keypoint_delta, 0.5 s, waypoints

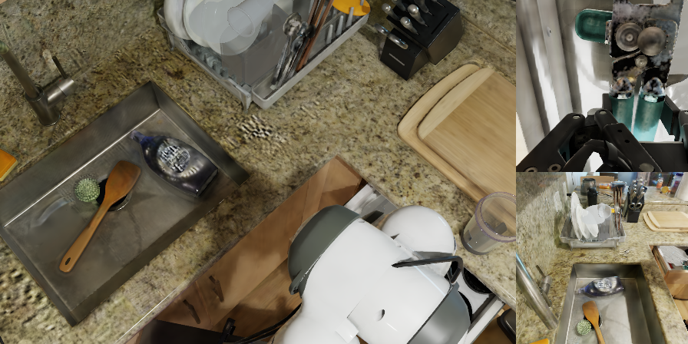R 311 1250 311, 0 100 0, 79 0 62, 49. Camera 1319, 0 90 44, 100 0 0

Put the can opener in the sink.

R480350516532499525469499475
